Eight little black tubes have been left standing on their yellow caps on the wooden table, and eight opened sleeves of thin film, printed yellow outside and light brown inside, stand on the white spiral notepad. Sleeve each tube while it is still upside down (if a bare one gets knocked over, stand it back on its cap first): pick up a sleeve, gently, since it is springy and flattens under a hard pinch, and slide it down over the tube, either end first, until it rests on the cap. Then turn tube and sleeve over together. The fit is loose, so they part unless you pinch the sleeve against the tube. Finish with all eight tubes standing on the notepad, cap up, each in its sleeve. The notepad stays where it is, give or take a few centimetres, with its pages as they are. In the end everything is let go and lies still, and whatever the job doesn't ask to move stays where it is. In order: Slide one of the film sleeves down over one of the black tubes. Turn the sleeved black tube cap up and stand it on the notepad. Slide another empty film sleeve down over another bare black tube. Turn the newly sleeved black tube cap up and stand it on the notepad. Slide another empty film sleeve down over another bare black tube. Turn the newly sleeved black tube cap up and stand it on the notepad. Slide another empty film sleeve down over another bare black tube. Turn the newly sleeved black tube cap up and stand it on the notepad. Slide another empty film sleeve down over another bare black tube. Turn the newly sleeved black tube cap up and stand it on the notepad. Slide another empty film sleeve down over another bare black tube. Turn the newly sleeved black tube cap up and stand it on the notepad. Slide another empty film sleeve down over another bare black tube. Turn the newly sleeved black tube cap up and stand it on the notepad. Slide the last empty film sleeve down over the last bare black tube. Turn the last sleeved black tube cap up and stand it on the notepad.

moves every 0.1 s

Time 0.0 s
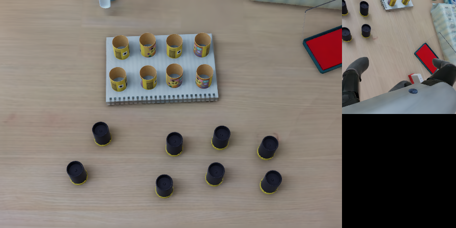C566 R582665330453574549536465587096e616600254 L415657328557570542468472591095e380584257

L510503505500504500460
L521507510500507499460
L530509514500508499469
L532510515500507500490
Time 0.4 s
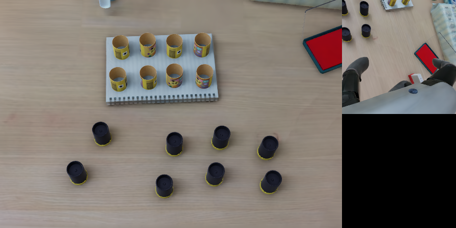C566 R582665330453574549536465587096e616600254 L423659332561570537476472593047e381588261

L533510515500506499495
L522507510500504499500
L522507511500504499500
L527510514500504500500
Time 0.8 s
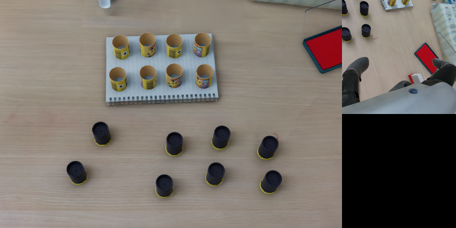C566 R582665330453574549536465587096e616600254 L434663337563570533481472594044e383594266

L534510515500506499500
L521507510500504499500
L521507510500504500500
L527509513499505500500
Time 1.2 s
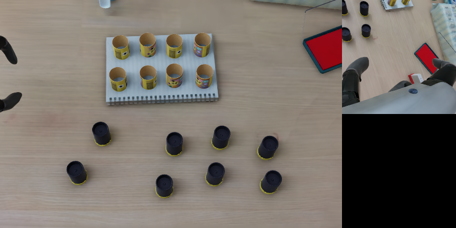C566 R582665330453574549536465587096e616600254 L444666342566570529488473595044e386599273

L532509514499506499500
L530510514499506500510
L531511515499507500510
L527508513499506500500
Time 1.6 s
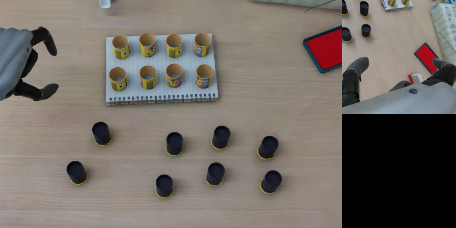C566 R582665330453574549536465587096e616600254 L456670348568570522496474596045e391604281

L527508513499506500500
L530510514499507501500
L525507510499506500500
L524507511498506501500
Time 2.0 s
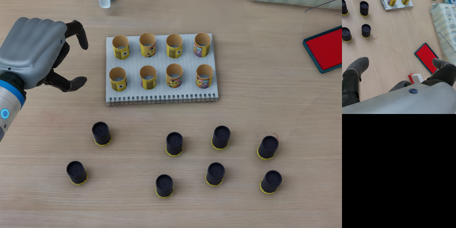C566 R582665330453574549536465587096e616600254 L466673353569571515505475597045e396606287

L528510514498507502500
L523506510499505501500
L520506508498505501500
L524509512498507503500
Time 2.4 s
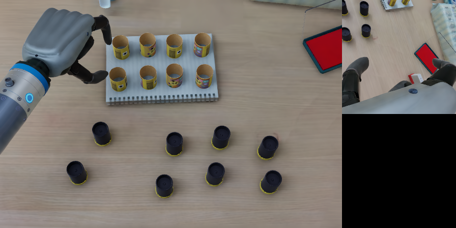C566 R582665330453574549536465587096e616600254 L476677357568573508513477597045e401606294

L528508512498508503500
L525507510497508504500
L519507509497507505500
L517507508497507505500
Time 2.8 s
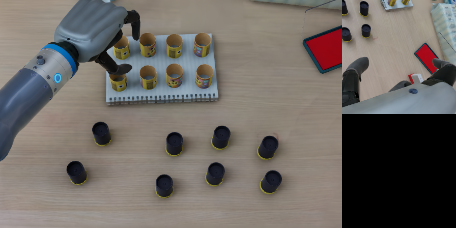C566 R582665330453574549536465587096e616600254 L485680361564577498525482595045e408604301

L512509506497506506500
L511508505498506506500
L508507504498506506500
L506508502498506507500
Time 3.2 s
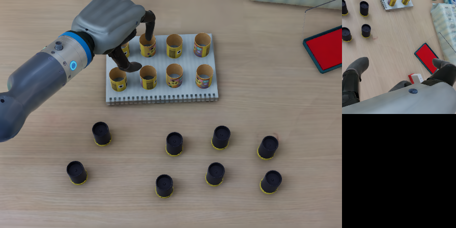C566 R582665330453574549536465587096e616600254 L489683363557582490534487593045e413601306

L504508501499506508500
L503507501499505508500
L502506501498505507500
L501506501498505507500
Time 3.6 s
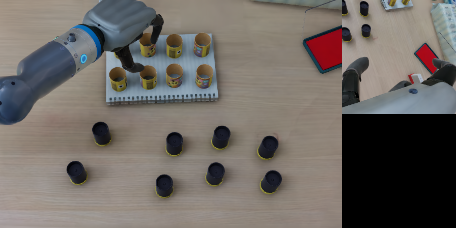C566 R582665330453574549536465587096e616600254 L490685364547587485542493590045e417597309

L500507501499505508500
L501507500500505508500
L501507500500504508500
L500506500499504508500
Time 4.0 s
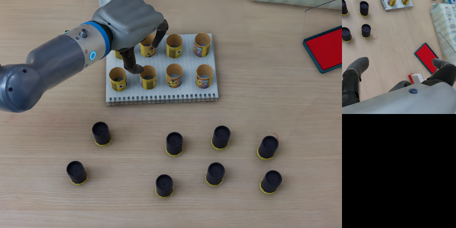C566 R582665330453574549536465587096e616600254 L491688364535592482549498587045e421594312

L500503500499503504500
hold
hold
hold
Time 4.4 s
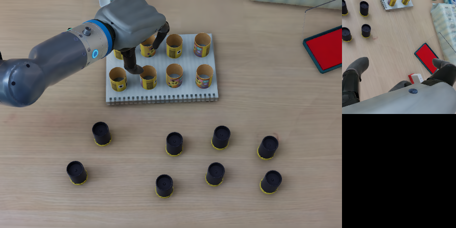C566 R582665330453574549536465587096e616600254 L491688364533593481550500586045e422594313

hold
L500507500
L499513501
L500516499
L500514499
